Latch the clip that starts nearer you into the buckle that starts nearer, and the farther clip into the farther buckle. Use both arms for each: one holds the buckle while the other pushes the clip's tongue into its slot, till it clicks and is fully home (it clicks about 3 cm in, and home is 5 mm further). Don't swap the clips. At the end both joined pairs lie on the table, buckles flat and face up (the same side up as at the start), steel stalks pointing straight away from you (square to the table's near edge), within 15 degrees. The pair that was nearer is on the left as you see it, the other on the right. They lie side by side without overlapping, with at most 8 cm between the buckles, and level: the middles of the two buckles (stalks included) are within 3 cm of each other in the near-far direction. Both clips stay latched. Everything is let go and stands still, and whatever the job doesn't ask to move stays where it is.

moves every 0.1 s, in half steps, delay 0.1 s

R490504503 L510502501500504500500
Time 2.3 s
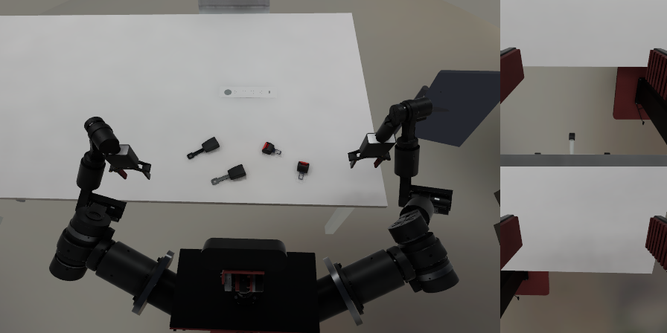C563 R607779393503600503600497501087e630747346 L380780382501600500600499498087e353752344

R482502508500502500500 L519506501500506500500
R446514521501508502500 L556512510504518500500e492488507
R411524534501510502500e460494523 L590518518509530500500e499484514
R386532539499510503500e443490530 L611522522509538500500
R381534542498510501500 L621524524511540499500
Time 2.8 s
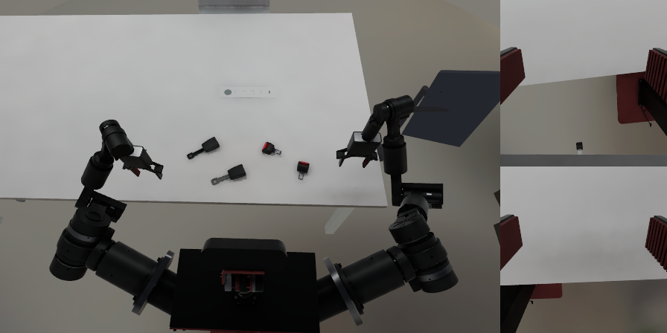C563 R592785398503600501600497491087e621748349 L397782386502600506598499478087e355750347

R376534545499512503500 L629524526511542496500
R375536543499512503500 L627524525510542497500
R378532541499512503500 L627524525510540497500
R380530540499512503500 L629524526510540494500
R411520529499510503500 L629524526509540492500
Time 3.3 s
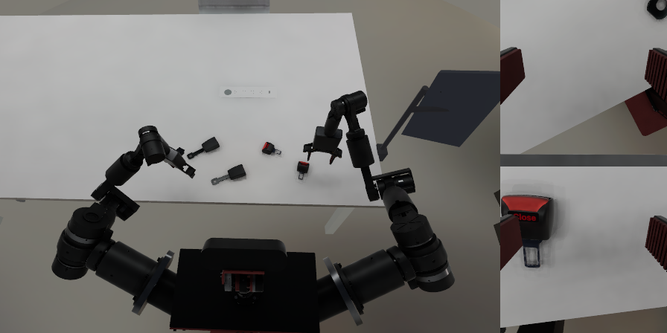C563 R561795409502600500598498478087e601746354 L431787394510598514581500442087e368749353

R442512519 L629524526509540492500
R472504511 L629524526509540492500
R491496505 L629524526507540492500
R497494502 L627524525506540490500
R497494504 L624522524506538490500
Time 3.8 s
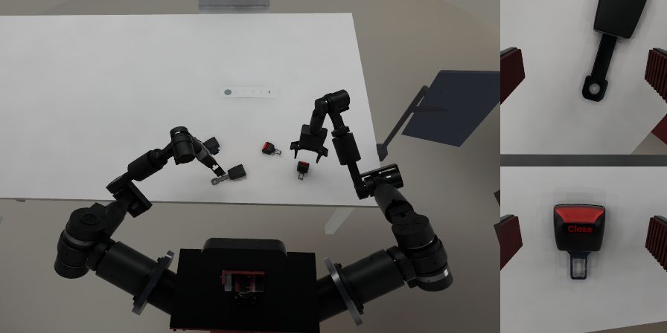C563 R554798411501600499597499476087e593745355 L465793402524595517553501416087e381747358

R497496504 L598520518503530494500
R497496504 L570516511502520495500
R499496503 L537510504501510497500
L511506499
L501506497
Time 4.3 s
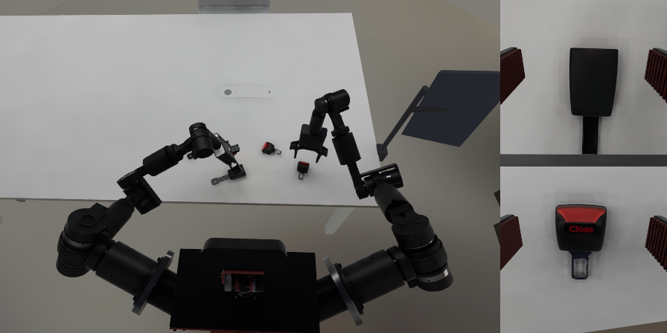C563 R554797412501600500597499476087e593745355 L481795406531594515539502408087e388746360

L498504497
L498504497
L496506497
L499504498
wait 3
R494504490500504500500 L501506493500504500500
R490510478500506500500 L503512485500506500500
R491528484 L501534490
R498546492 L500552496
R501552497 L499562498
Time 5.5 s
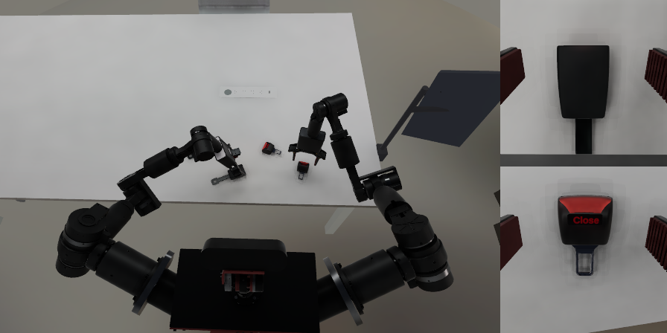C563 R552802409501600500597500474087e593748353 L482801403532594514536501407087e388748358

R501552497 L499560498
R501536497498500501460 L499542498498500501460
R499520498498500501460 L499524498498500501460
R499508498500500500460 L500508500500500500460
R499504498500500500460 L500502500500500500460
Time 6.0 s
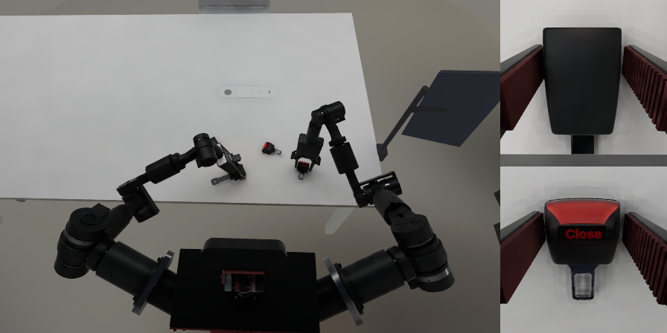C563 R552810409500600499596500473050e594751350 L482810403531594513536501407050e387751355

R500502500500500500460 L500500500500500500460
R500500500500500500460 L500500500500500500460
R500500500500500500460 L500500500500500500460
R500492500 L500492500
R500484500 L500482500
R496464500500504500490 L500458500
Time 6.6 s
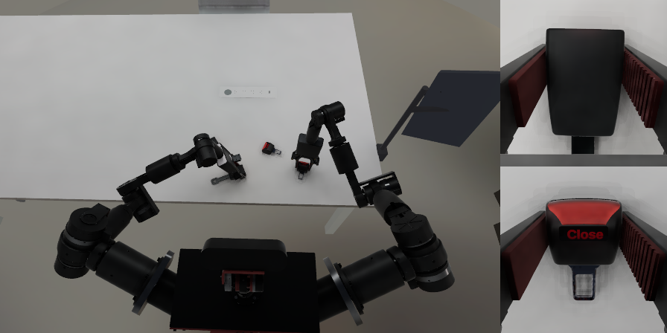C563 R552809409500600499596499474050e592750350 L481810403530594513536501407050e387750356

R491446500500508500490 L500438500
R455456498500536500490 L500450500502506499490
R423472493500564500490 L499470498502512499490
R389488487498584501490 L498486497500516500490
R366496482497600504490 L495494496500518500490
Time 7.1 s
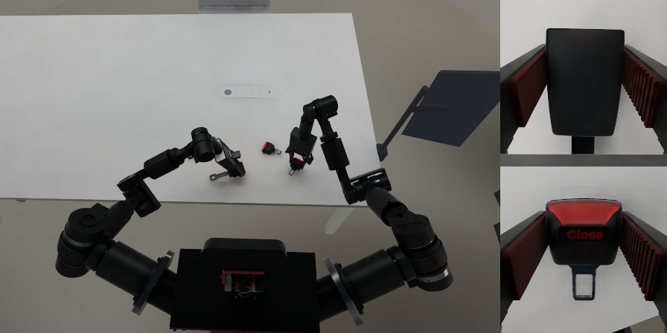C563 R539800407501600499573498432050e578746350 L482800401532594510527502404050e388747359

R361498482499596503490 L497498495500516500490
R360498480499586503490 L497500495500514500490
R386498481499556503490 L499498498500510500490
R416496485498528501490e461466499 L497498499
R455498493500512500490e496478514 L498500501
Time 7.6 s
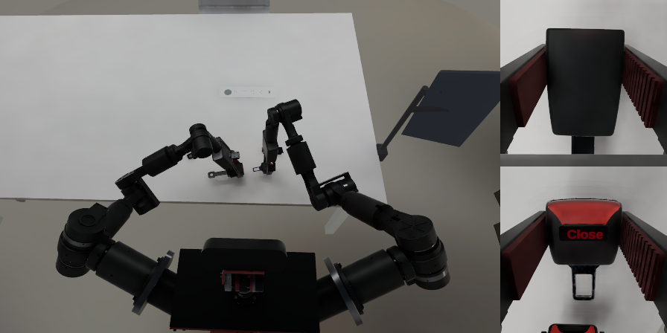C563 R508800403499600498514498401050e554739344 L481800400532594507517502401050e387746360

R481498499
R496500500
hold
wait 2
R499496503
R498494505
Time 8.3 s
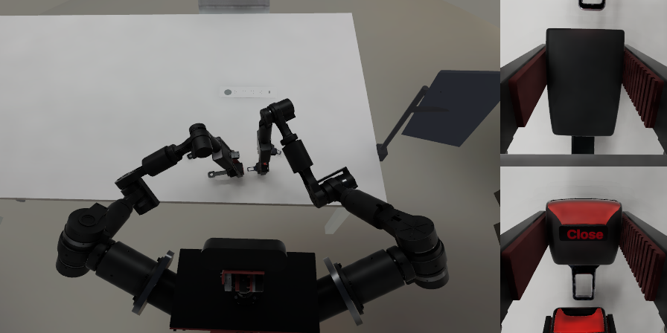C563 R506800403499600499514499401050e554736346 L481800400532594507517502401050e387746360

R495492507
R492492507e512484521
R483496503e511482519
R477498499
R473500497
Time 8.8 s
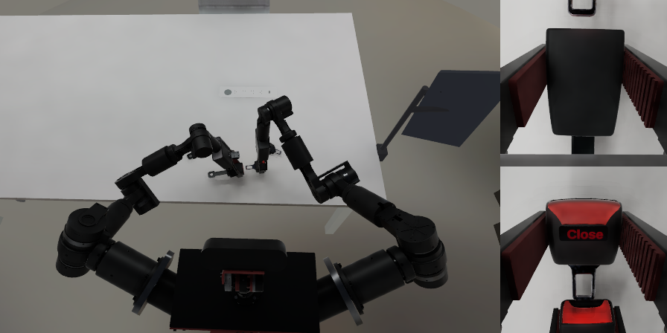C563 R502799404499600499514499401050e554733349 L481800400532594507517502401050e387746360

R470500496
R469500494e494476510
R469498494e495476512
R471498498
R470498496
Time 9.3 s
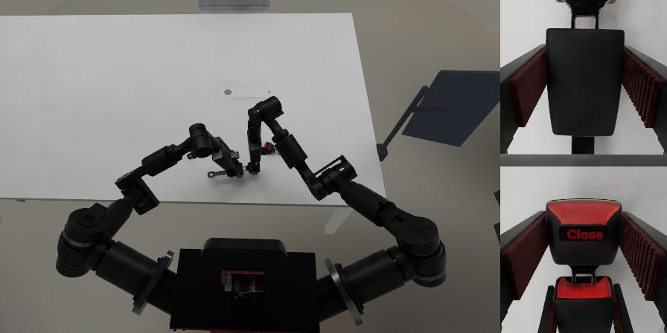C563 R496799403500600499514499401050e551729350 L480800401532595507517502402050e386746360

R476498495
R482498496
R493500499e506488510
Re509492511
hold
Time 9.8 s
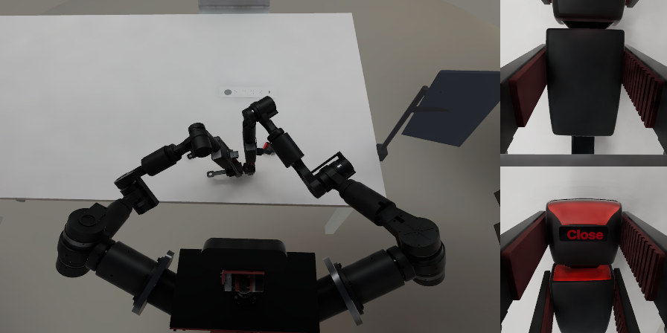C563 R492799403499600499514499401050e550725350 L480800401532594507517502401050e386746360

hold
hold
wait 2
R500500500500500500536
R502500499498500501536
R507498501498500501533
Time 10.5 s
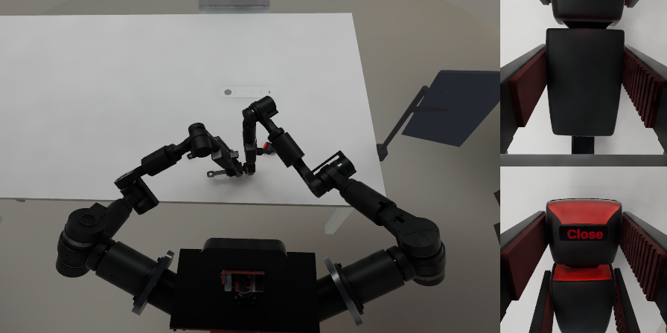C563 R492799402499600498514499401070e551726351 L480800401532595507517502401050e386746360

R513496502500500500515
R538486506
R564476508e556522526
R562478513500492500500e557512528 L483500498500514500490
R554482518501482497500 L464500497500526500490
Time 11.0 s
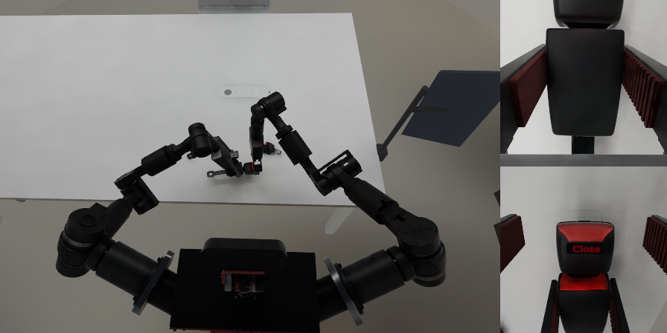C563 R501794405498600499517499401084e557727354 L480800400533594505511502401050e383745360

R534492527501450497500 L420500497500546500490
R517502534500420496500 L384500494500566500490
R513504543503406494500 L365500493498574501490
R512504546504398495500 L364500494497576502490
R512504546504396495500 L364498494497576502490
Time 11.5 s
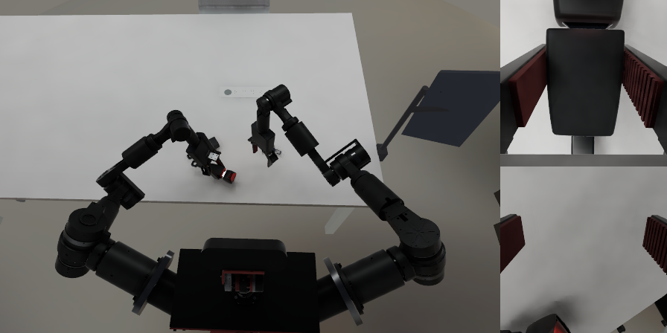C563 R507794413502600500580499441084e563721360 L452801397529595485450502414050e370740362

R512504546505396497500 L364498494498576501490
R511504549505396497500 L363498492498576501490
R513504548506396499500 L361498493499578503490
R511504549505396502500 L365498493499576503490
R512506546505396502500 L374500493499572503490
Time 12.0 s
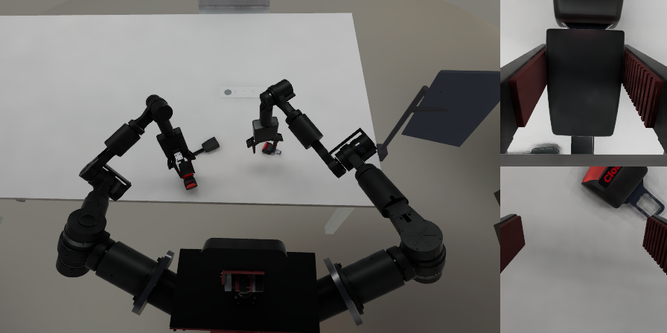C563 R509796426498600507587498550084e566713364 L415800396509594468402502480050e360732363

R513506543504404503500 L408520495499550503490
R512504542504408503500 L438536496499530503490
R509502527501440502500 L471544498501514502490
R505500518501468502500 L490548499
R502500508501486502500e495498498 L496536497
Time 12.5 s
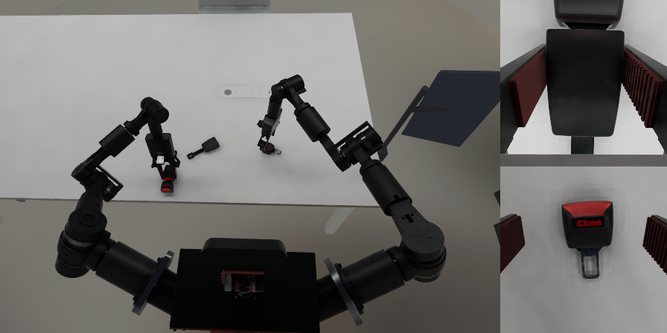C563 R511797434493600506543498590084e568709366 L403808395501595468400501501050e356731362

L499522498
L499510498
L499504498
hold
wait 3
L500498500499500498522
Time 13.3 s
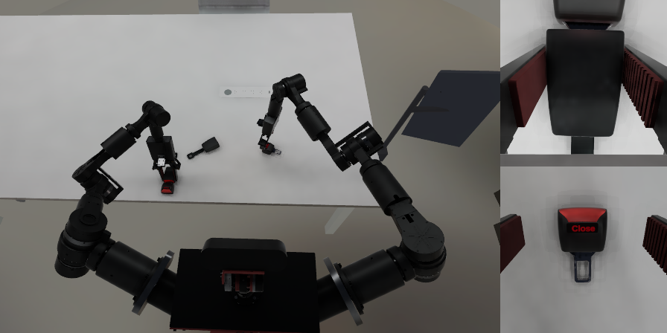C563 R511796435492599507542497591084e568709366 L403810395501595467400501501050e356732361

L500496500499500498523
L500486500500500500521
L499476498500500500508
L499452498
L501426502498498501500
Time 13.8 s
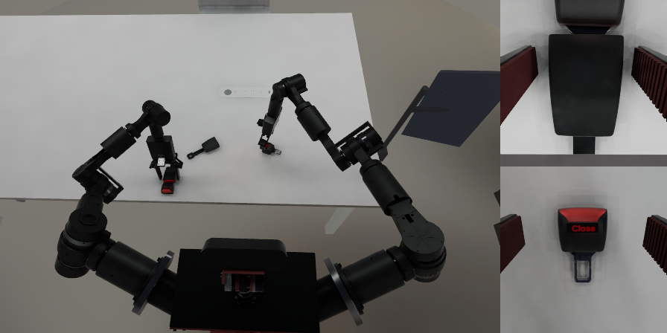C563 R511796435491599507542498591084e568709366 L403806394500594467400501501071e357731362

L519438521498474501500
L538460538497452499500
L563480559496424497500
L582492576496400497500
L590496582497394495514
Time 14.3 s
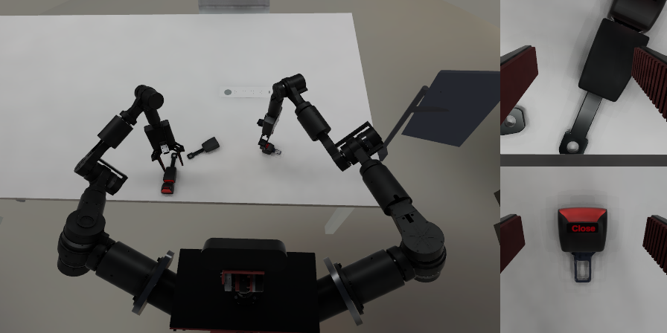C563 R511796435492599507542498591084e568709366 L417796409522593472422500438072e360729365

L588498583496394493514
L586498583498394492511
L586498583499394494500
L585498581501398493500
L585500581502398495500
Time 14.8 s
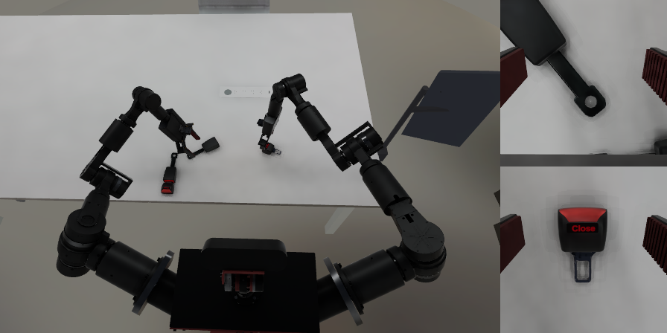C563 R511796435492599507542498591084e568709366 L438795430540591502505500400084e363735363

L568502563503420496500
L552500547503442496500
L529500523502468499500
L513500507503492501500
hold
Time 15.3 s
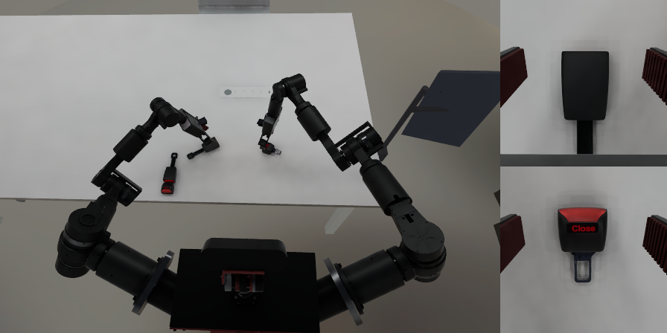C563 R511796435492599507542498591084e569710366 L450795440538590522550500414084e368740361

hold
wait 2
R507504496499500503500 L500506500501502497500
R517510493497500504500 L500512500
R516534496 L498534501
R506550499 L498552501
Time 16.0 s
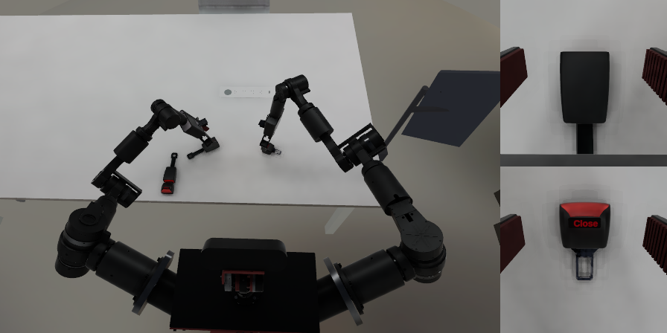C563 R513799434490599505542499591084e571713366 L450798441539589523550501413084e368742360

R502558499 L498564497
R501558497 L501564497
R501540497498500501460 L501546497499500498460
R499522498498500501460 L499524498499500498460
R500508500500500500460 L499510498500500500460
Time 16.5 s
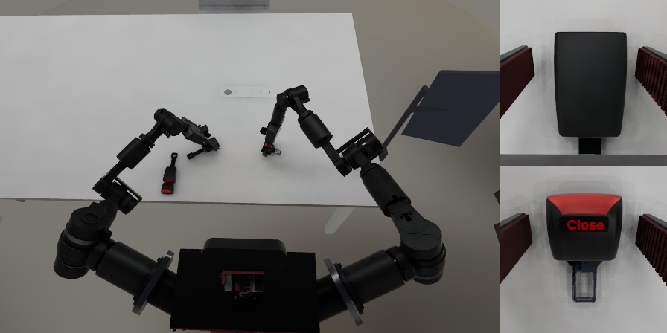C563 R514811433490599504542500591056e571716365 L450810441539589523550500413056e368746357

R499502498500500500460 L499504498500500500460
R499500498500500500460 L498500501500500500460
R500500500500500500460 L500500500500500500460
R498500501500500500460 L500502500500500500460
hold
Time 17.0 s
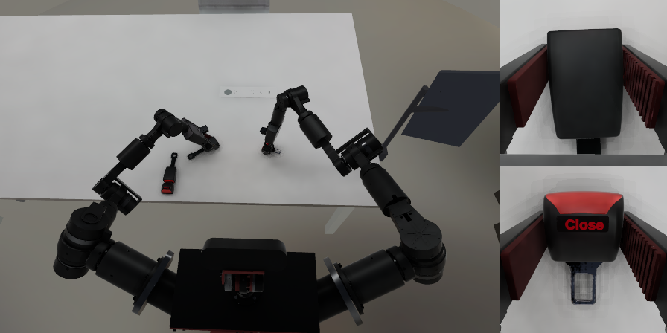C563 R514811434490599505542500591051e570716365 L450810441539589523550500413050e368746357

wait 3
R500492500 L500490500
R500484500 L500480500
R500466500500504500490 L501456497
R501448497500506500490 L506434494
R500458488500536500490 L530446472502506499490
